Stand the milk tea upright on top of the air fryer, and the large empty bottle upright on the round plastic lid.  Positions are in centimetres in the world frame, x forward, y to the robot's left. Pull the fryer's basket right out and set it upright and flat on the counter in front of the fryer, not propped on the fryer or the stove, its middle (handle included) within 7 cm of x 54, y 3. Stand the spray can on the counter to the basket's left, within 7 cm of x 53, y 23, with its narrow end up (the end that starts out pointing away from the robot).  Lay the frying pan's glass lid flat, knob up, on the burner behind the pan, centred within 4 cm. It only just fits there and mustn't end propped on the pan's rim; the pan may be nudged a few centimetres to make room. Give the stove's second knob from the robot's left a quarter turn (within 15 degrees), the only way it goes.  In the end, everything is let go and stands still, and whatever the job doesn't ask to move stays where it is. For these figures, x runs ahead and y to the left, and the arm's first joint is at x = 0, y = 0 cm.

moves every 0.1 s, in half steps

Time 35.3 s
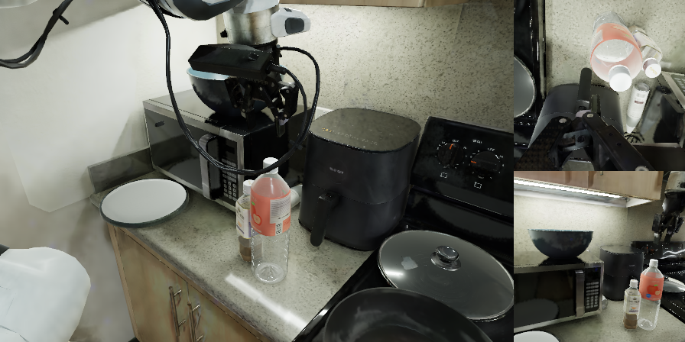C528 R507562406512598517417501555060e407506318

R500496509
R503496508
R504494506
R503496504
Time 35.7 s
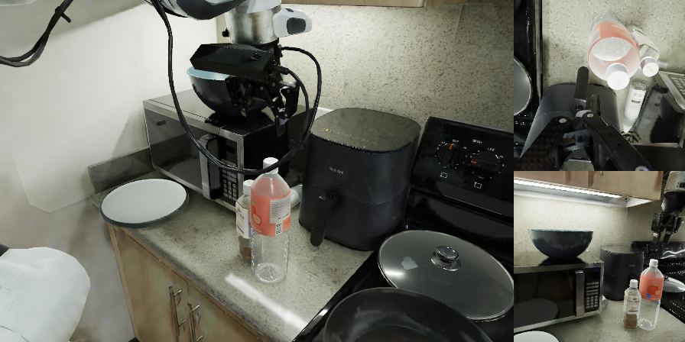C528 R507562407511598518416499554060e408505318

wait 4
R501514498
R504526502
R506556505
R510578507
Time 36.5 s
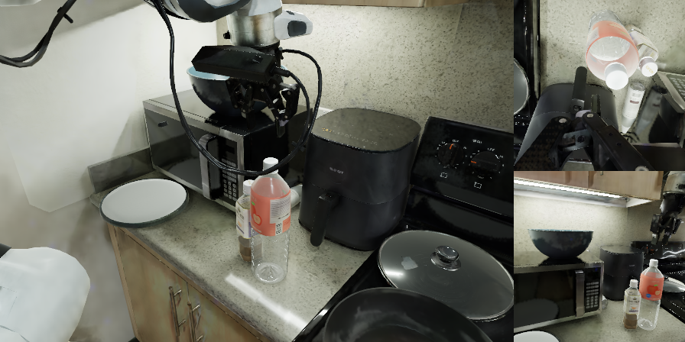C528 R507564408510598518415499553060e409505318

R512578506
R513576505
R512564504
R512556504
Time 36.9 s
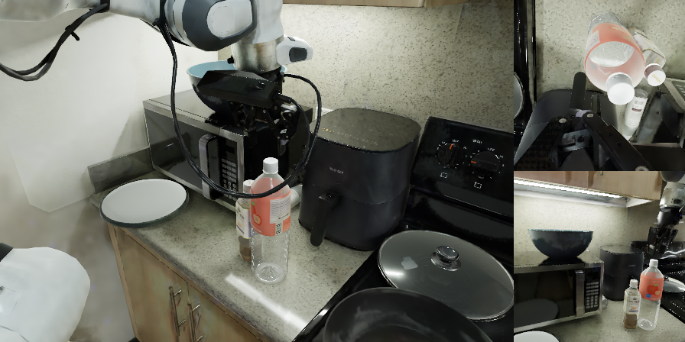C528 R508574410510598517415499553060e411504319

R512550504
R510544503
R511538501
R511534501
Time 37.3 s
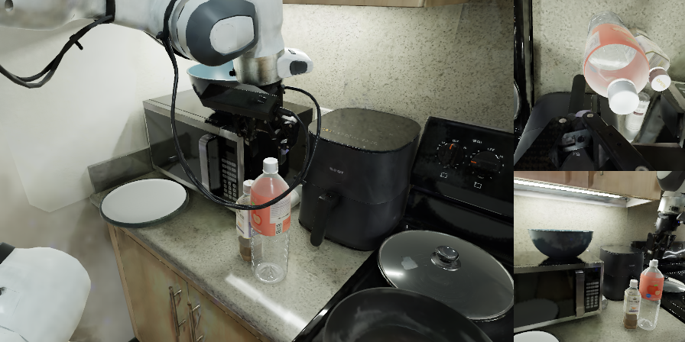C528 R508579410510598517415499553060e412504319

R511532501
R509532500
R509530500
R507526499
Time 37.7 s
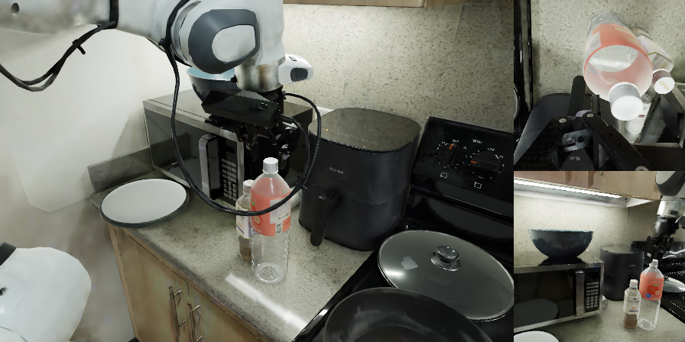C528 R509581411510598518415499553060e413504320

R507520499
R507516499
R508514497
R506512496
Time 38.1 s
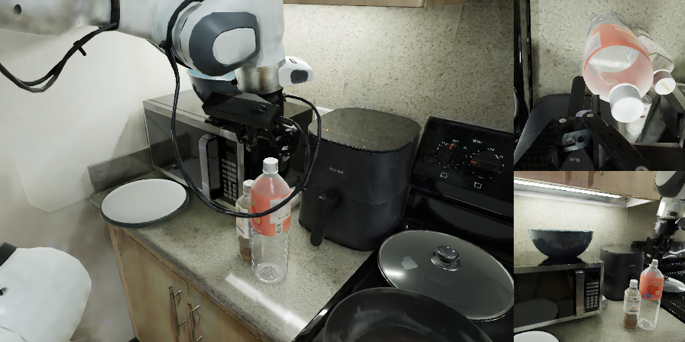C528 R509582411510598518415499553060e413504320

R506512496
R505510496
R504508497
R502502496
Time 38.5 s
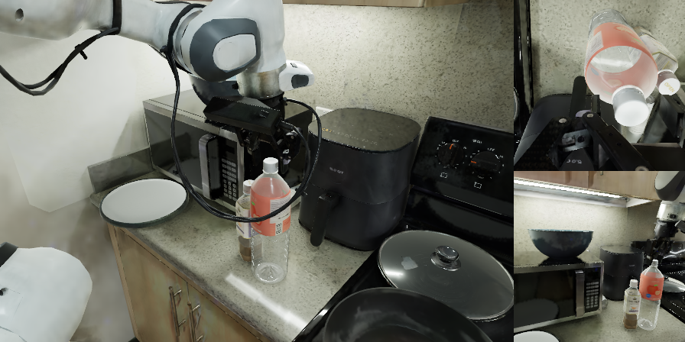C528 R510584411510598518416499554060e413504320

hold
R499496497
R499496497
hold
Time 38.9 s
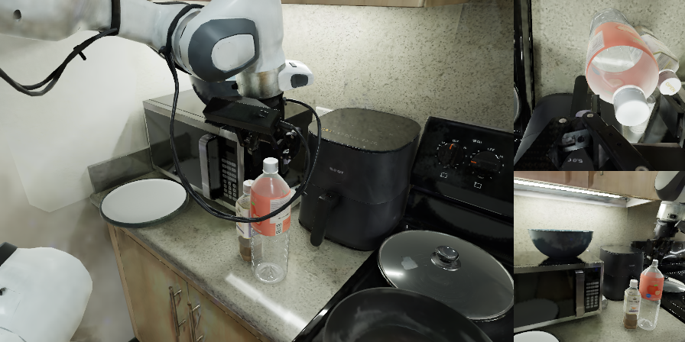C528 R510584411511598518416500554060e413504321

hold
hold
hold
hold
hold
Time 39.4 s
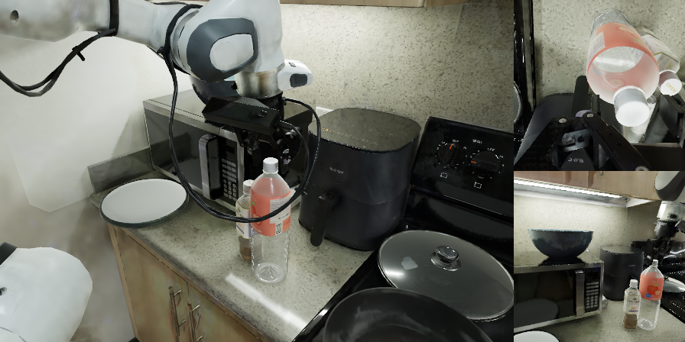C528 R510584410512598518416500554060e412504321

R500502500500498500460
R499504502500498500460
R499504502500500500460
R499502502500500500460
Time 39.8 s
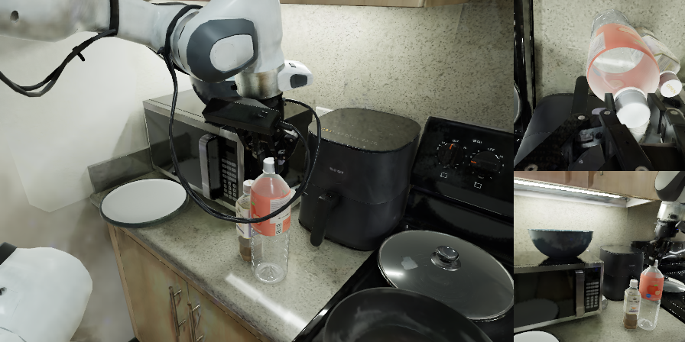C528 R510584410512598518416500553034e412504321

R499502502500500500464
R499500502500500500468
R502486492500500500468
R503474481500500500468
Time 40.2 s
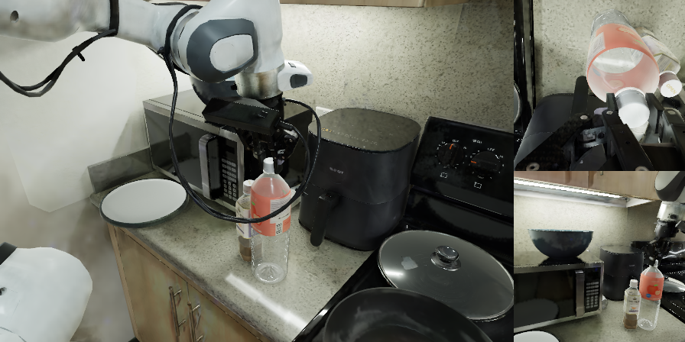C528 R510584410512598518416500554032e411504320

R493454461
R479440440499496502490
R455442430502492501490
R434452426500490500490
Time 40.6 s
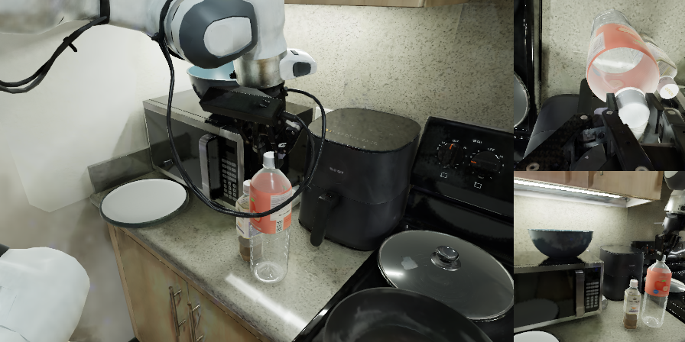C528 R509577403511598518414499552032e406506318

R421466426500490500490
R433480441498492499490
R426484456499490497490
R417486465500486500490
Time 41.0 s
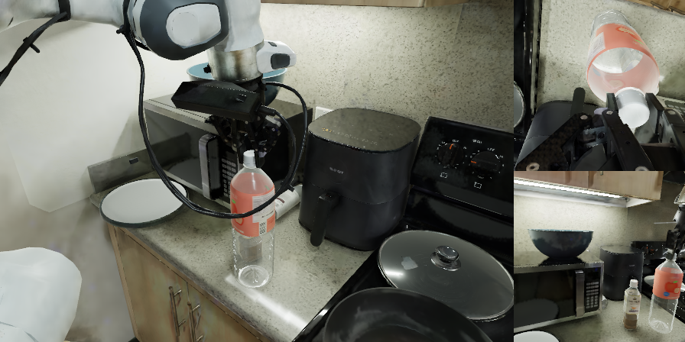C528 R499573396510598519412500547032e396511312

R405484470500484500490
R427486476502488501490
R428486497502486501490
R427488515501484503490
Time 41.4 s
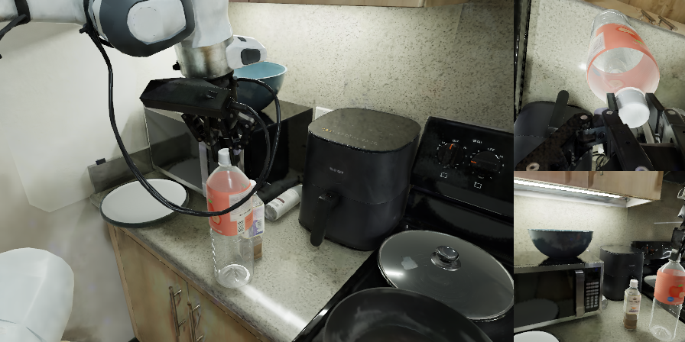C528 R488572395510598520409501541032e388515306

R419490531499482502490
R437492526498486504490
R435492534498484504490
R434488545498484504490
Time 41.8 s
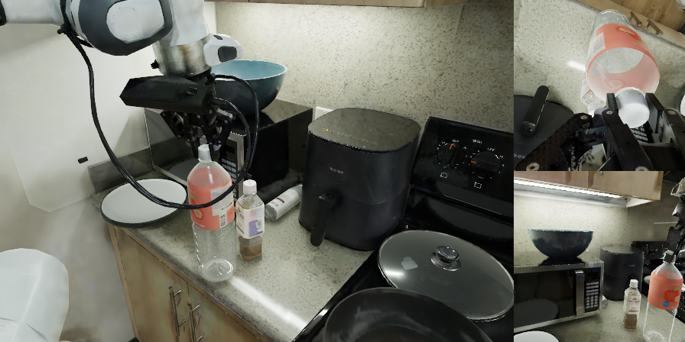C528 R478572400509597521406501533032e386517303

R426486557498482504490
R440484548498486504490
R440484552498486504490
R439484559497486505490
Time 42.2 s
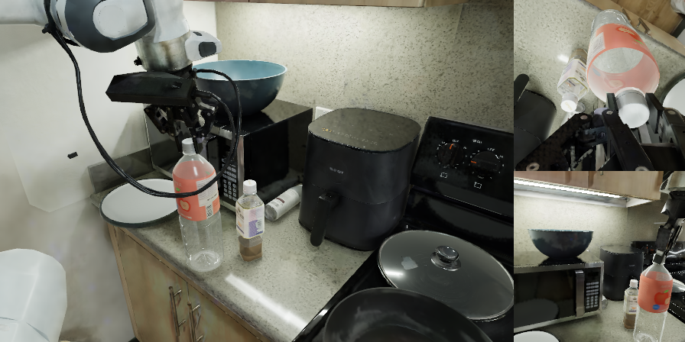C528 R469571407508597521403503525032e386517302

R432484568499486506490
R443486559498488508490
R443486563498490508490
R444484570498490508490
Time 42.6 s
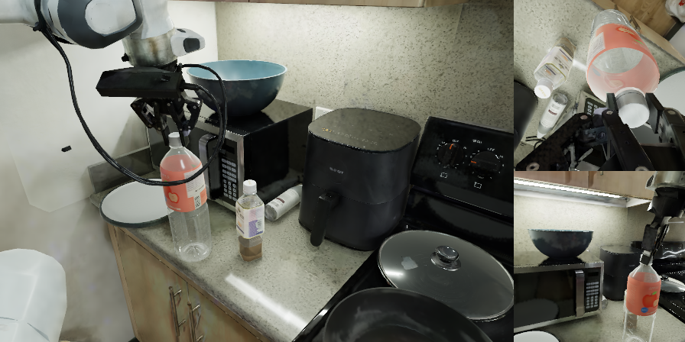C528 R461571415507597521402503517032e386516303

R438484583498488508490
R451484569500492509490
R455482576501492507490
R457482581501492507490
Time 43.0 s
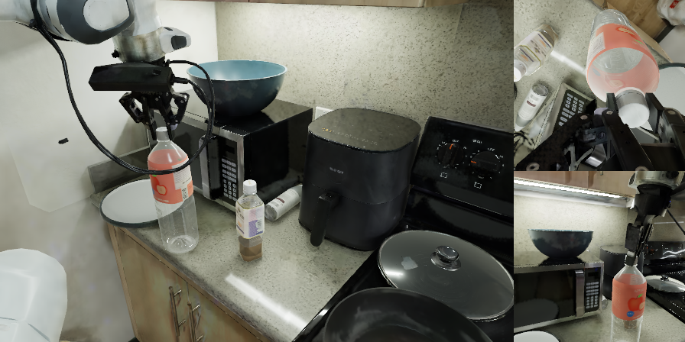C528 R453571423505598521401503510032e389514306

R451482592502490505490
R461482577502494505490
R460480578502494505490
R460478583502494505490
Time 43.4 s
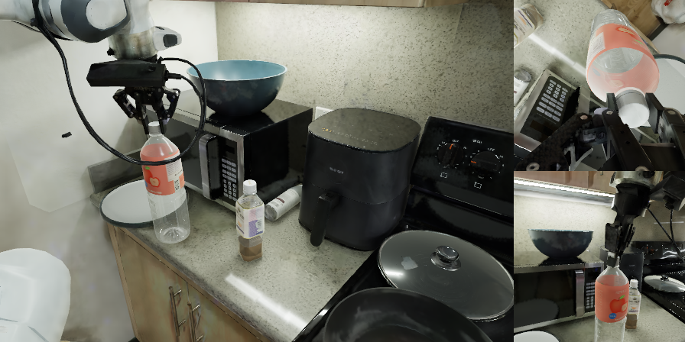C528 R446572433503598521400502504032e393512310

R454478591502492505490
R466476577500494504490
R466474577500492504490
R464470580501492503490
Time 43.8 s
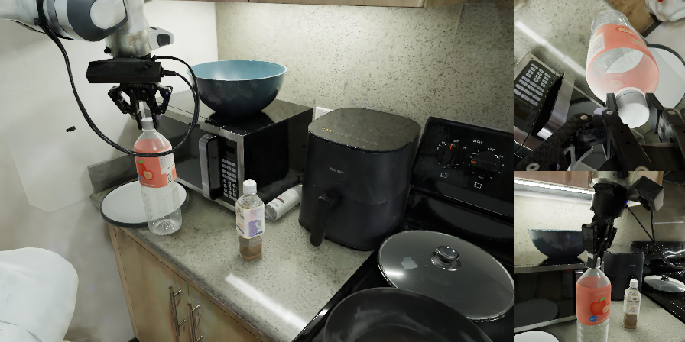C528 R439573443501598521400501498032e397511317

R456470590501490503490
R465468574501494503490
R464464576503494504490
R462460579504492502490
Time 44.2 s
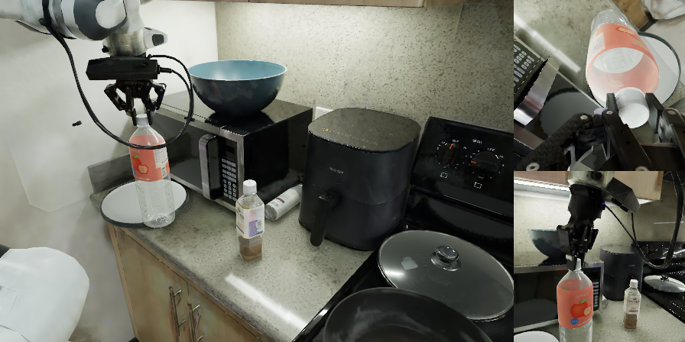C528 R433574453499598520400501493032e401510324

R456458587504490502490
R466458570504494502490
R466454572504494500490
R460452574503492499490
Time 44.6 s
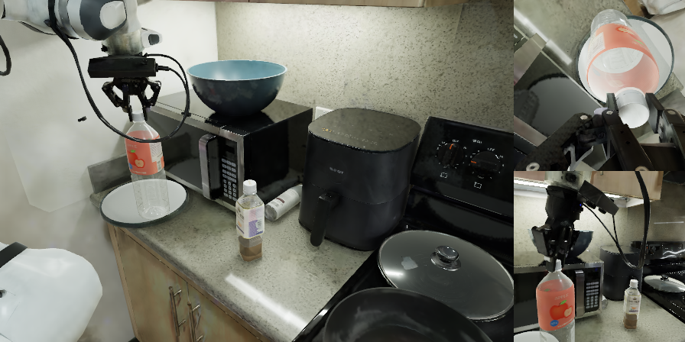C528 R427575464497598520401500487032e404512333

R451450583503492499490
R462450566503494499490
R462452570503494499490
R457454577502494496490
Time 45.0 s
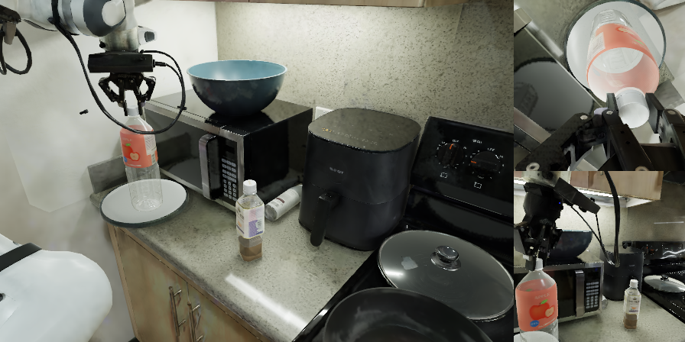C528 R420574473494598520402498481032e406516341

R449454586502490496490
R462456570503492495490
R466466568504492493490
R467470562505492494490
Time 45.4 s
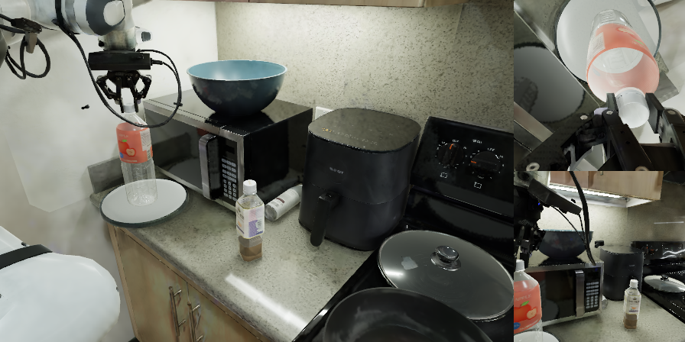C528 R415576482493598518403497477032e407522350

R469466552505494494490
R478468538505496496490
R486470524505496496490
R489468517506498496490
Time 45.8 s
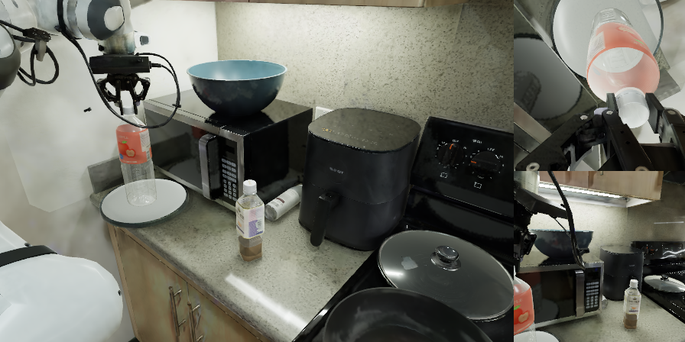C528 R413578486494598518403498476032e407526355

R490474511506498496490
R492480512506498496490
R492486512506498496490
R492490512506500496490
R492496512506500496490
R493500510506500496490
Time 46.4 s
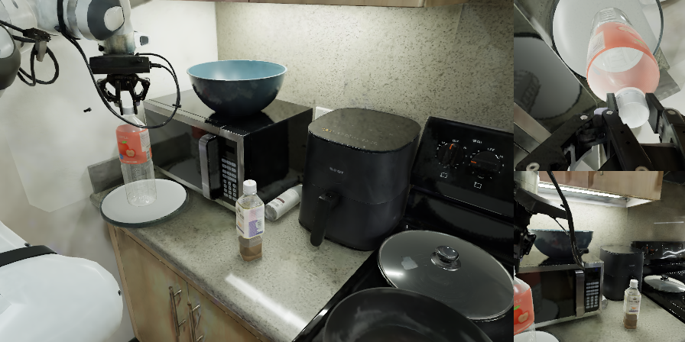C528 R413579486493598518403498475032e407526355

R493504510506500496490
R493504510
R494504508
R495504506
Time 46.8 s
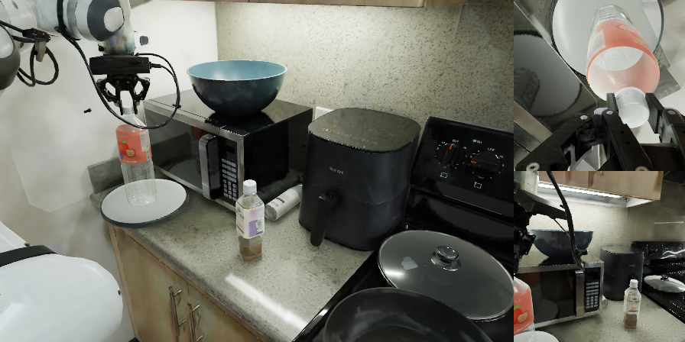C528 R412579487493598519403498475032e406526355

R495504506
R495504506
R495504504
R494504504
R494504504
R494502504502500496528
R495500504502500496528
R495500504502500496528
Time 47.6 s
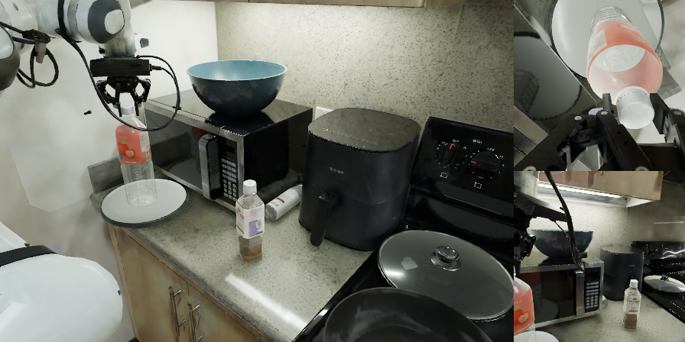C528 R413581486494598518403498475045e406527355

R495490506505500496520
R490468511508500497510
R490454511510498498500
R491452509509498500500
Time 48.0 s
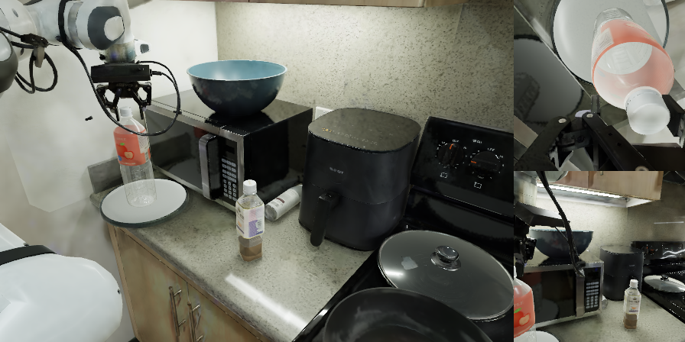C528 R413583487495598519403500475060e405528355

R491460504506500501500
R495472502
R498488499
hold
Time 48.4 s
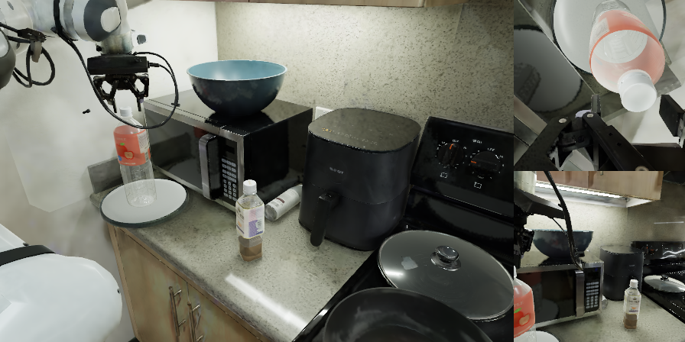C528 R412578488494598521403500475060e405527354

R501506498
R501508498
R501508498
R501508498
R501508498
R501508498
R501506498
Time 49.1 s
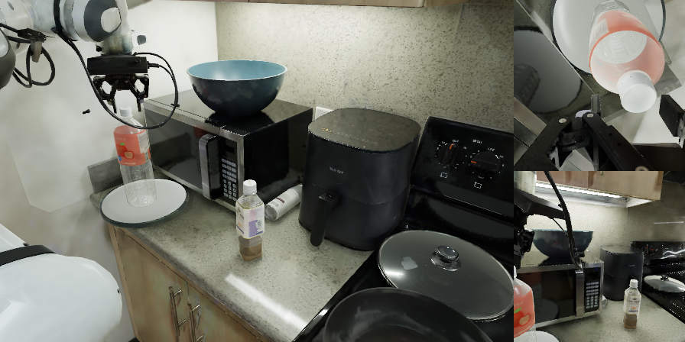C528 R412578488494598521403500475060e405527354

R501504498
hold
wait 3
R501484498
R501470498
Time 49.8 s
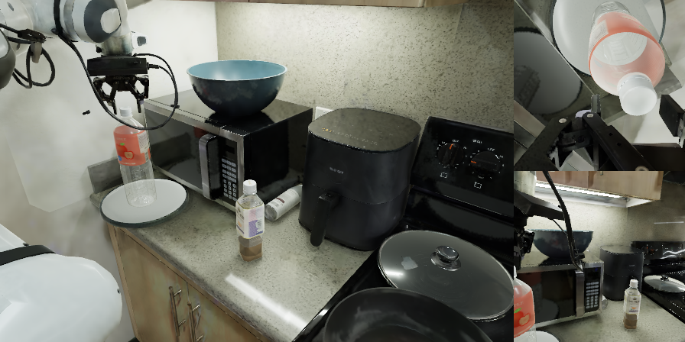C528 R411579487495598521403500476060e405526354

R517448480504498500500
R532424460510498503500
R546434436515496505500
R551456418519494507500
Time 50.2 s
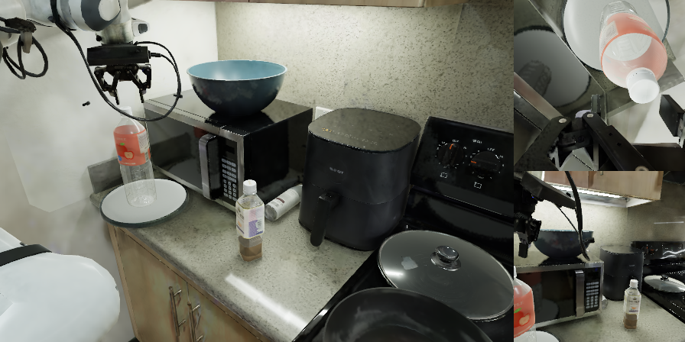C528 R417570484496597526403502477060e405522349

R552486406521492511500
R535510422514492512500
R533526418512490511500
R539528419515490510500
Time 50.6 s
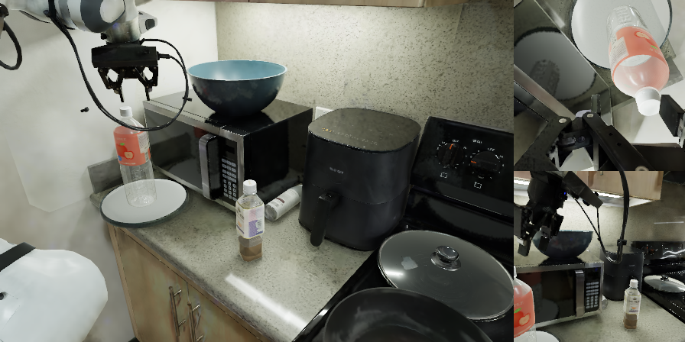C528 R424566474493594534403501477060e406512334

R547524412518490509500
R532526429513490509500
R534530430513490509500
R541532429514490507500
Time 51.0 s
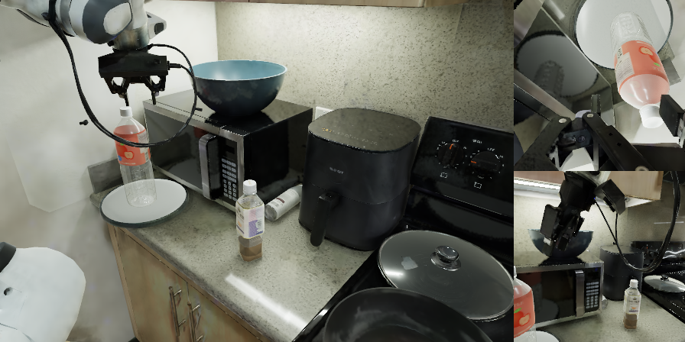C528 R430566464489590541403499475060e410505320

R549530422520492505500
R535526439516494504500
R542526436517496502500
R545522429519496498500
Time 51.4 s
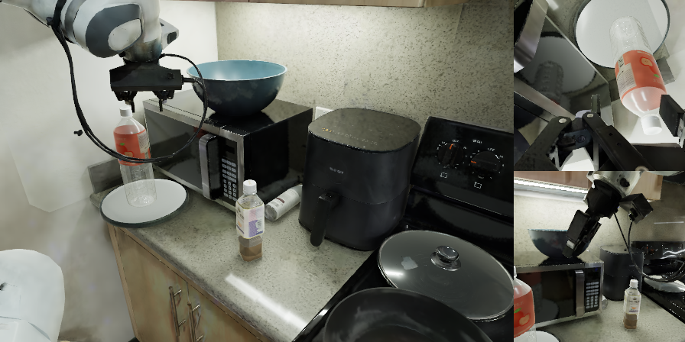C528 R436567456482586548404495473060e410503311

R553520417521496497500
R544520431518498496500
R546520427518498496500
R549522422519498498500
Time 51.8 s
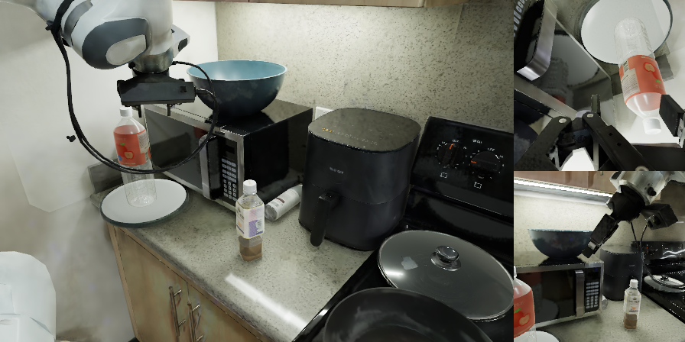C528 R443567447480581555404496471060e407504303

R556522412521498499500
R545524429516500499500
R546528427516498499500
R547532425518498500500
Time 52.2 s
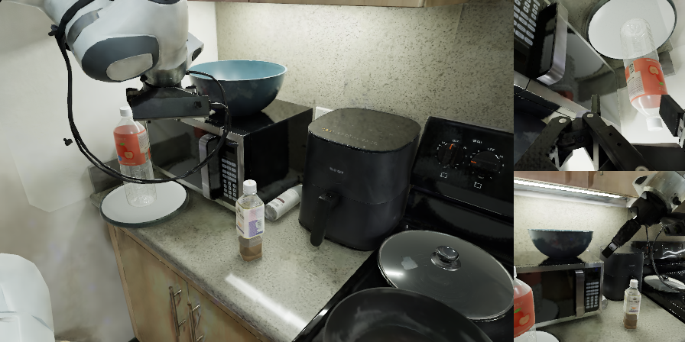C528 R450567439478575562404497471060e404505297

R554534415520498501500
R542534430514498498500
R542540430513496500500
R542544430515496501500
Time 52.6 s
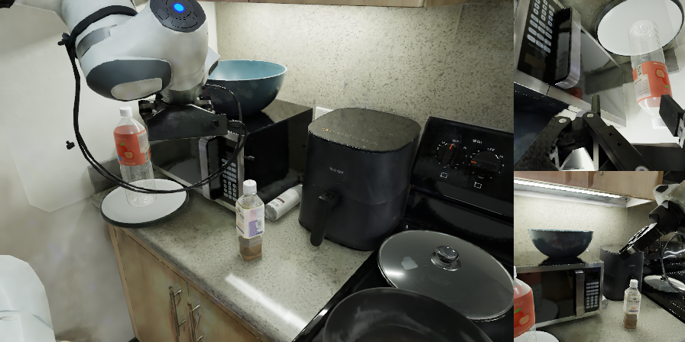C528 R459569430478570568404498471060e403506292

R551550425519494503500
R538546439514496503500
R539552441514496503528
R539558446514494503528
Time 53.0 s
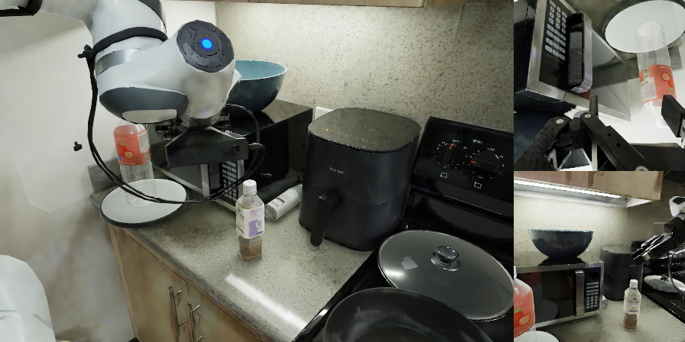C528 R467573423476563574404499470068e405506290

R547566443516494504525
R536558456513494505515
R540566462512494504505
R545574469513494505500
